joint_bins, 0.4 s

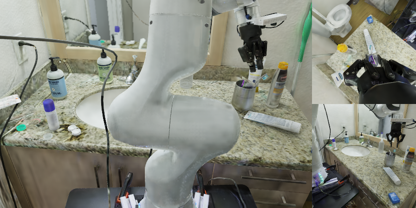R joints -11 19 -20 -99 -16 106 -58, 472 -366 187, -35 -23 -91, -53 85 -1, 40. Camera -402 46 577, 85 -3 -53, -3 -100 0

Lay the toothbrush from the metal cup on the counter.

126 128 127 117 125 141 124 115
